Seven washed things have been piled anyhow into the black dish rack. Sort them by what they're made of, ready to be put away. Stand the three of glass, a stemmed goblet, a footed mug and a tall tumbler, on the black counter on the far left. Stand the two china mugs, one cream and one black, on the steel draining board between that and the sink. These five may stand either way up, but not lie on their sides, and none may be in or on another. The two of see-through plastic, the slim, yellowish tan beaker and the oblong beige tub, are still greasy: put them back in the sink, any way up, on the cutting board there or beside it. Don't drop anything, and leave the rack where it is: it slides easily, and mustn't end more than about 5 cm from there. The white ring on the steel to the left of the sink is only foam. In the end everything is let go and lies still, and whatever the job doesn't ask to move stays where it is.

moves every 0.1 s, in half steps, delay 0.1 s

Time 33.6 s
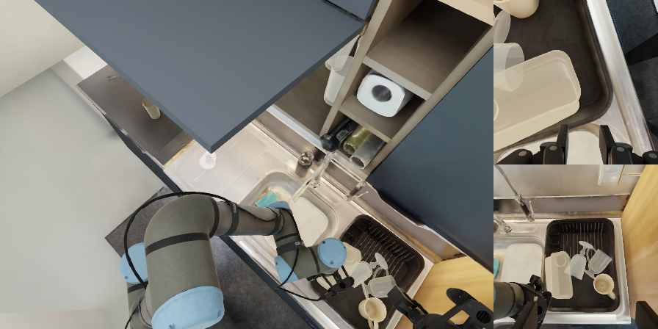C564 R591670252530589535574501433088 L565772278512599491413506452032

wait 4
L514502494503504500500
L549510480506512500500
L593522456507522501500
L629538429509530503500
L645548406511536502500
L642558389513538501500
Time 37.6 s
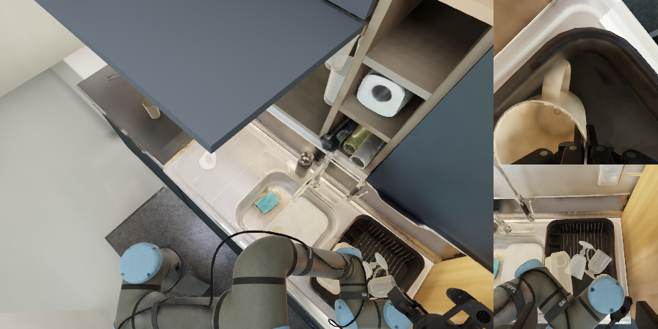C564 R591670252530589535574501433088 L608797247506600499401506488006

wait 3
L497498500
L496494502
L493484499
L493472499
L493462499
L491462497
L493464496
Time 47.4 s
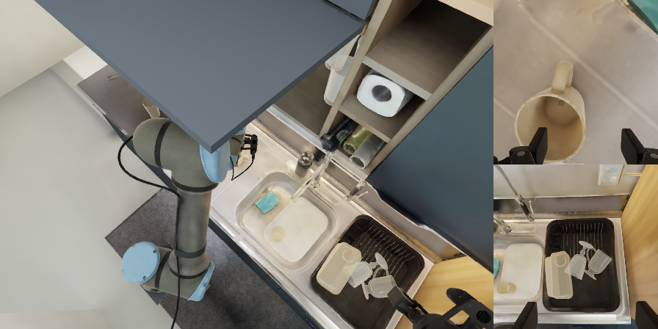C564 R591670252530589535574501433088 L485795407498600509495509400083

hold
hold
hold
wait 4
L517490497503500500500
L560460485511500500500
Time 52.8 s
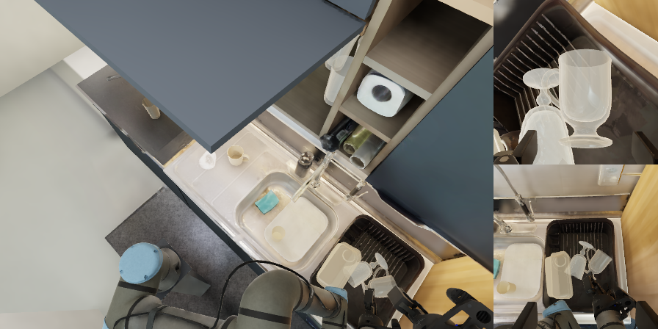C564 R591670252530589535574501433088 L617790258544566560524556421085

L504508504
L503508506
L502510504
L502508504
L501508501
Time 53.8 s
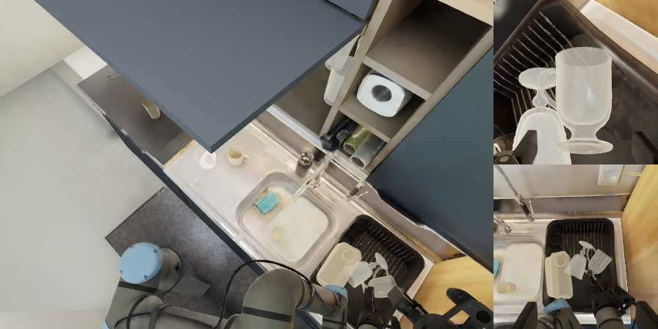C564 R591670252530589535574501433088 L618793260544566560524556421085

L501508501
L503506503
L502506504
L502506504
L501506501
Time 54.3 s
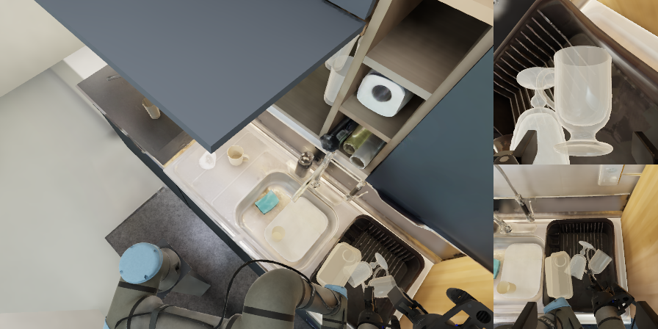C564 R591670252530589535574501433088 L618794260544566560524556421085

L500504500
hold
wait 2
L504510507501500499500
L509518514
L513524521
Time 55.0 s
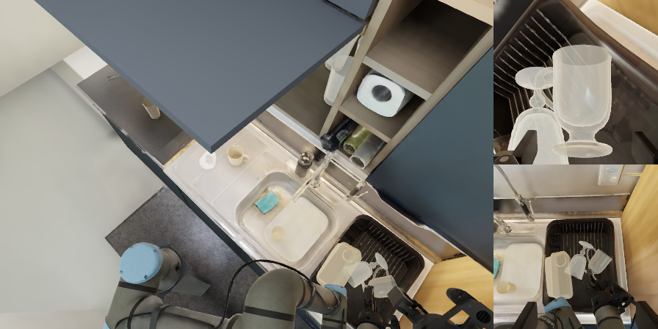C564 R591670252530589535574501433088 L619795261545566560524556421085

L512518519
L513520518
L515520519
L516522521
L513520518
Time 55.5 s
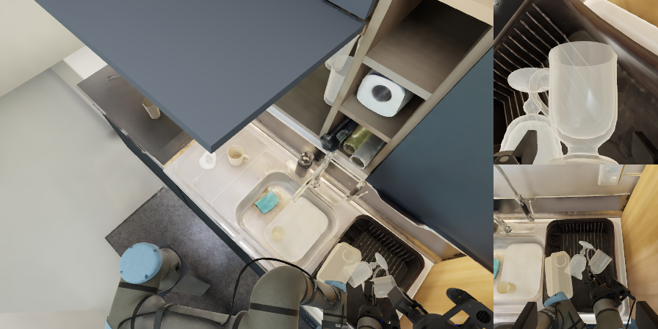C564 R591670252530589535574501433088 L622800265545566560524556421085

L510518515
L509516514
L509512511
L507510510
L506506505
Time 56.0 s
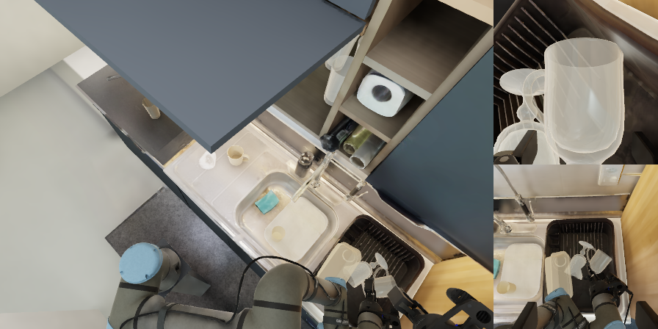C564 R591670252530589535574501433088 L624803269545566560524556421085

L503504506
L501502501500500500460
L501502501500500500460
L500502500500500500460
L500500500500500500460
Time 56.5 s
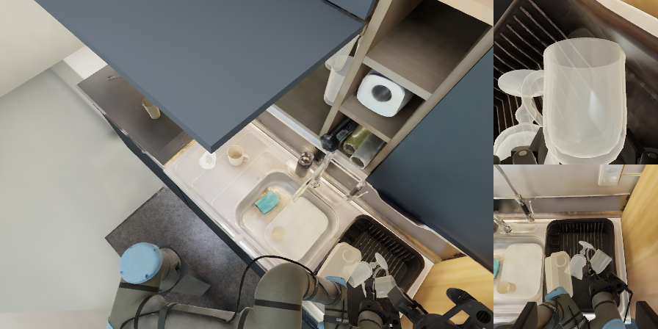C564 R591670252530589535574501433088 L625804269545566560524556421064

L500502500500500500460
L500502500500500500460
L500502500500500500460
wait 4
L499498499
L499494499
L496482496
L494472495
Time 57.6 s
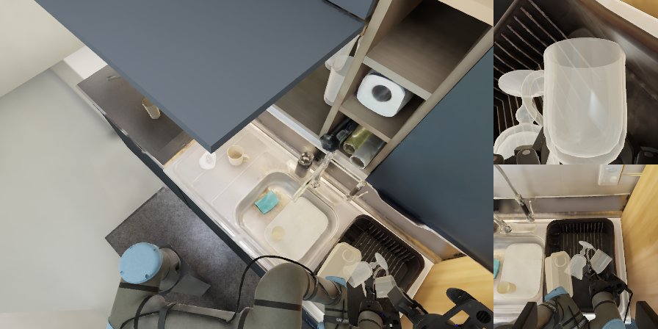C564 R591670252530589535574501433088 L624804269545566560524556421063

L494462492
L495460490
L495460490
L497460492
L497468494
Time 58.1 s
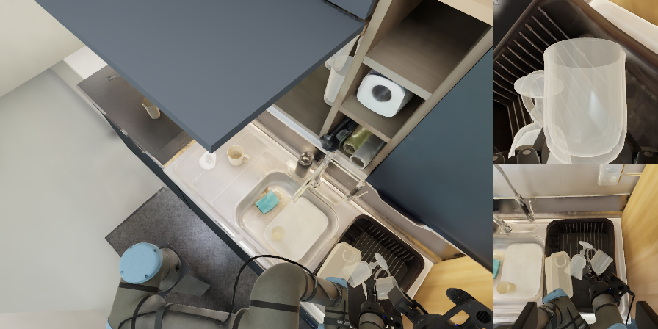C564 R591670252530589535574501433088 L623797268545566560524556421063

L497468494
L496468493
L495462490
L495460490
L495460490
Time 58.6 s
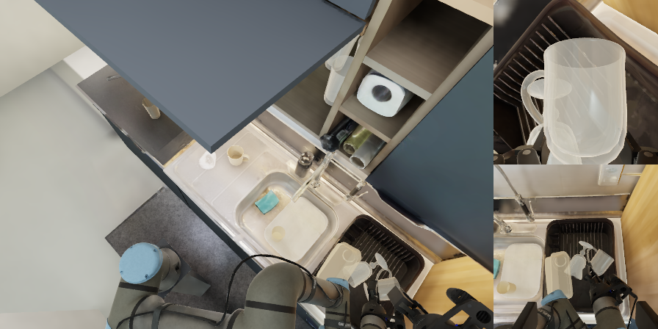C564 R591670252530589535574501433088 L621790266545566560524556421063

L496460493
L497470494
L500468497
L500466497
L501458499
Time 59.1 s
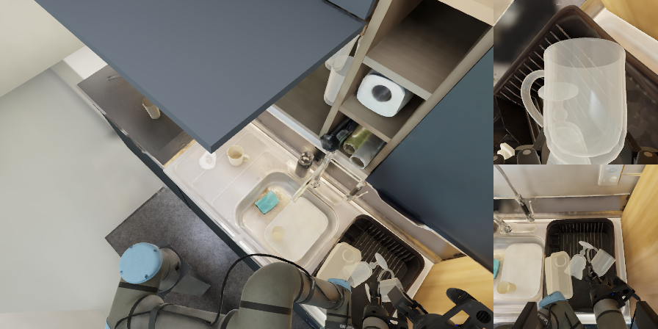C564 R591670252530589535574501433088 L621784265545566560524556421063

L501460499
L501470499
L501470499
L501468499
L501460499
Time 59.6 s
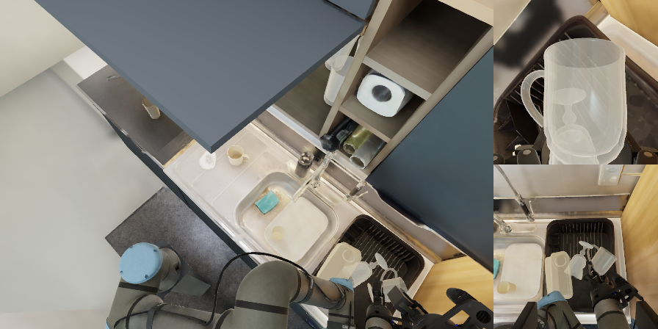C564 R591670252530589535574501433088 L621778265545566560524556421063

L501460499
L501468499
L501482499
L499492499
L499494499
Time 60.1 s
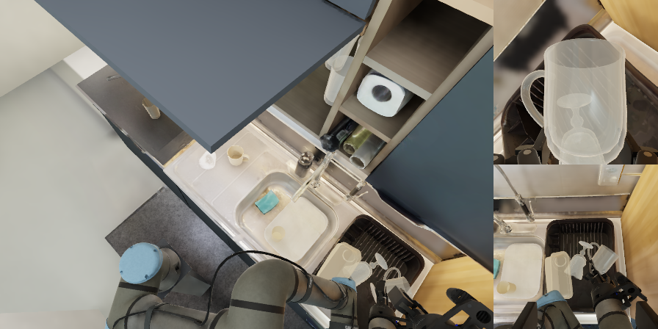C564 R591670252530589535574501433088 L621773265545566560524556421063

L501492499
L501490499
L501492499
hold
hold
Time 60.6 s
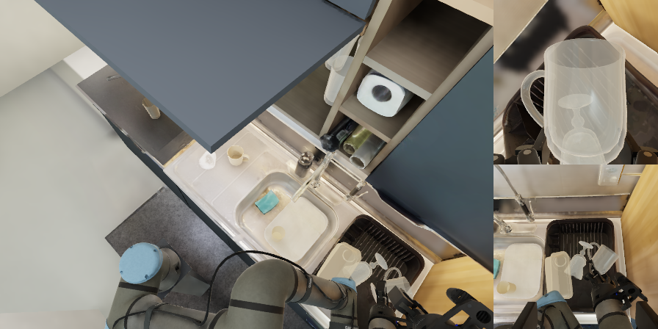C564 R591670252530589535574501433088 L621772265545566560524556421063

hold
L494492524500496500490
L473470590499484504490
L434442682495468509490
L379416762491452513490
L406440683492466509490
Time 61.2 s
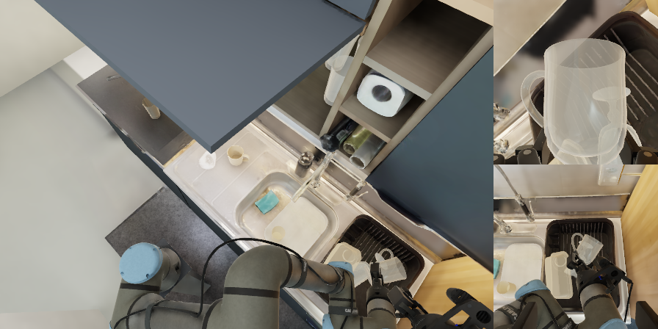C564 R591670252530589535574501433088 L613766286534568564532556424063

L364436699490460510490
L299430725486448512490
L320436699489454509490
L294444666489452509490
L239454651485444510490
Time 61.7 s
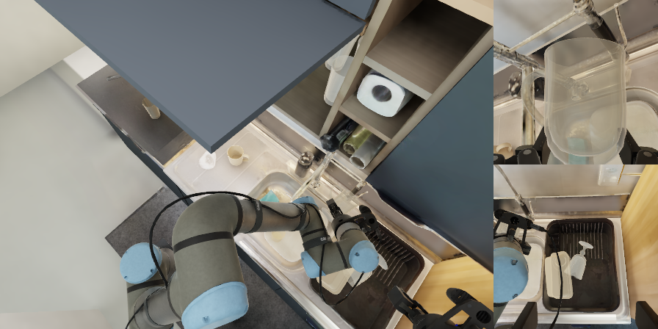C564 R591670252530589535574501433088 L576750333505575565554553434063

L270458630486450509490
L278470580488454508490
L263482552486452509490
L294482546489458506490
L336494514489466503490
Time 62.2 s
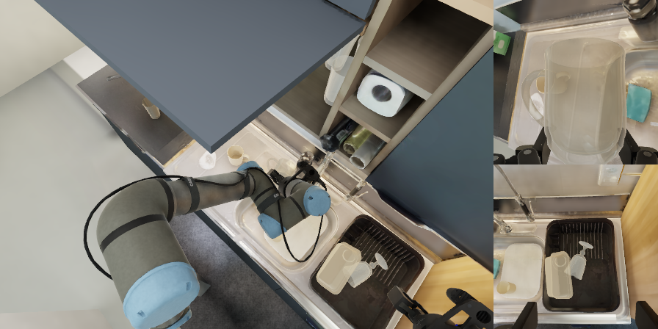C564 R591670252530589535574501433088 L520742356475581553573552455063

L360502498492470503490
L360500495492470503490
L442502495496488502490
L487502499
hold
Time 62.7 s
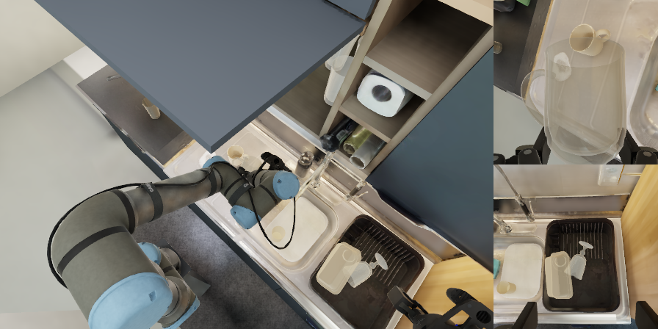C564 R591670252530589535574501433088 L495741357465583543579551466062

hold
hold
L499506504497498500490
L496514516493492499490
L493528534484484496490
L488544551476474494490
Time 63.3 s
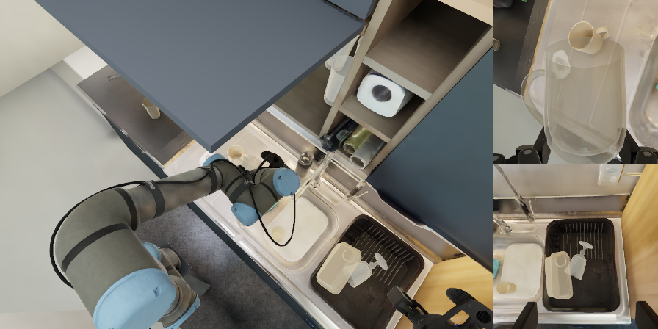C564 R591670252530589535574501433088 L495743358464584539580550467062

L481558570467466491490
L472568583460456487490
L462576596454448482490
L450580604451440476490
L438582614452434472490
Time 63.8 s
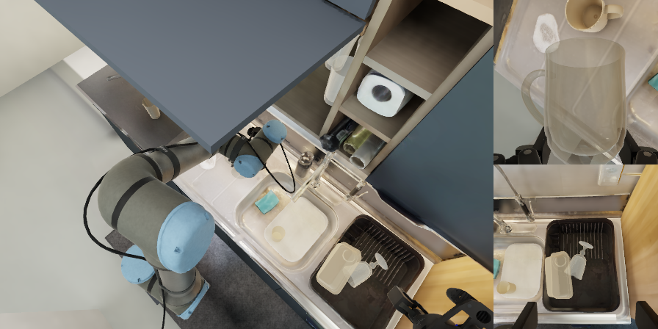C564 R591670252530589535574501433088 L489757376467594501593533483062

L424580620451426468490
L408578628451420462490
L392574634453416456490
L373568639457412455490
L355560641462408453490
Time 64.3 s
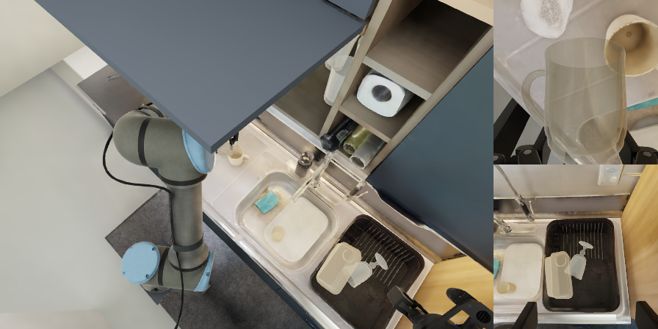C564 R591670252530589535574501433088 L469774405510589456594507535062

L335554639464406453490
L318550631470406453490
L305548619476410456490
L294544604480414457490
L289540588484420461490
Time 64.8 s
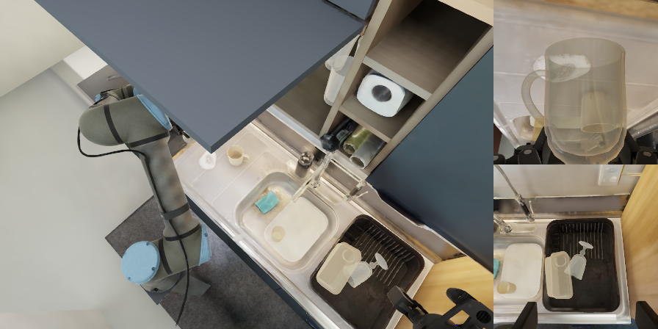C564 R591670252530589535574501433088 L425787438575560471539495592062

L297538568487428464490
L315534549490436469490
L344530532492448476490
L380522520494462483490
L428514510497478489490
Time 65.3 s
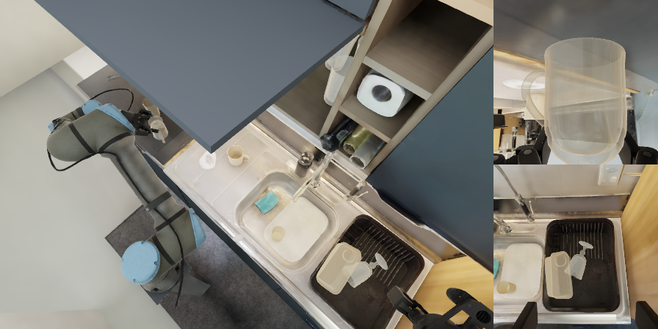C564 R591670252530589535574501433088 L387793449591541506494498600062

L468506503498490493490
L493502499
L499502499
hold
hold
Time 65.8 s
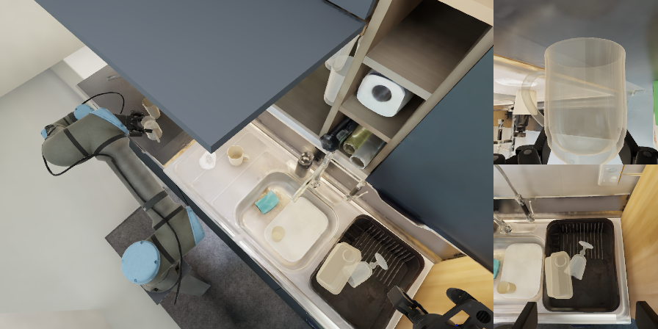C564 R591670252530589535574501433088 L381794450592537512487500599062

L500514500
L500526500
L500534500501498501490
L499524501
L500518500
L500516500
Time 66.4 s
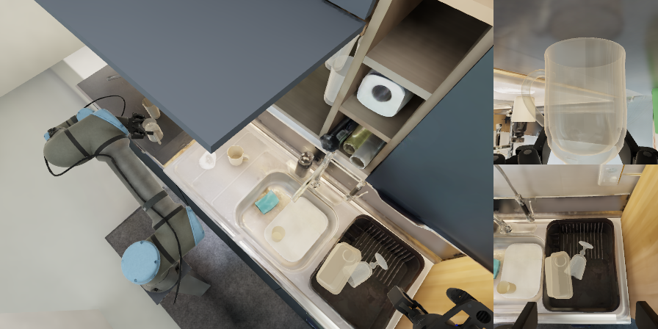C564 R591670252530589535574501433088 L381800450592537513486499599062

L500516500
L499512501
L499508501
L499506501
L500504500500500500525
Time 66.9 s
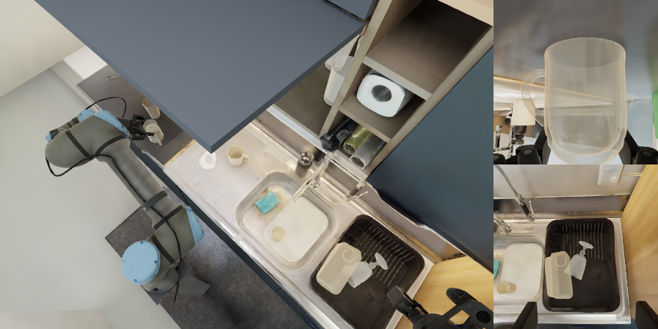C564 R591670252530589535574501433088 L381802450592537513486499599062

L500502500500500500525
L500500500500500500525
L500500500500500500519
L500500500500500500506
hold
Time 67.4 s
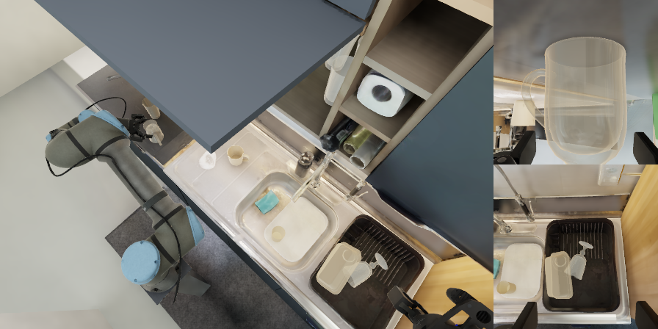C564 R591670252530589535574501433088 L381802450592537513486499599087

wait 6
L500488500
L500476500
L500466500
L500464500
L500464500
L500464500
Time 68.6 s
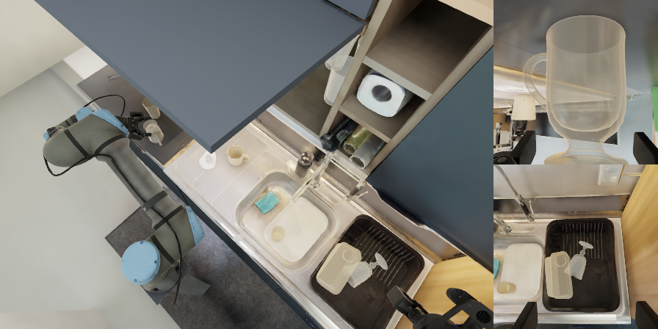C564 R591670252530589535574501433088 L381797450592537513486499599087

L499474501
L499474501
L499472501
L499464501
L500464500
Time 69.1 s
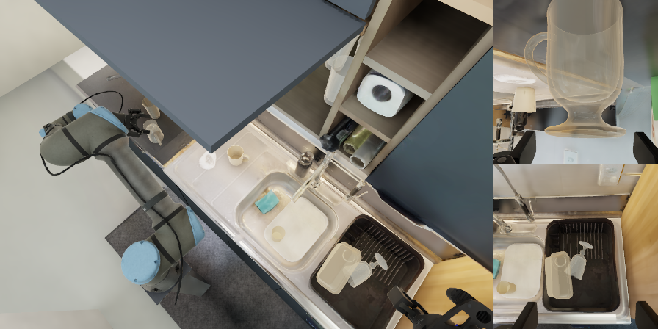C564 R591670252530589535574501433088 L381791450592537513486499599087

L500464500
L500464500
L500474500
L500480500500500500491
L500482500500500500491
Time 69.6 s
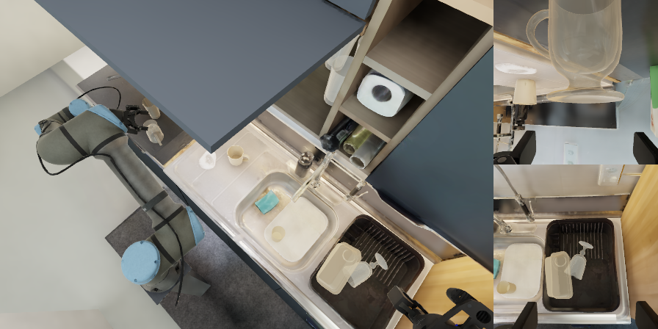C564 R591670252530589535574501433088 L381784450592537513486499599087

L500486500500500500491
L500492500
hold
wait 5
L508500500500502503500
L535500497500510506500
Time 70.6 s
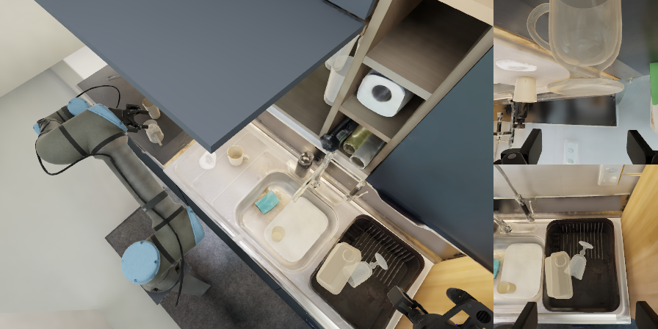C564 R591670252530589535574501433088 L381783450592538513486499599078

L576500494500524511500
L618500487499536516500
L651500479501546523500
L677502468501554528500
L694502456504564534500
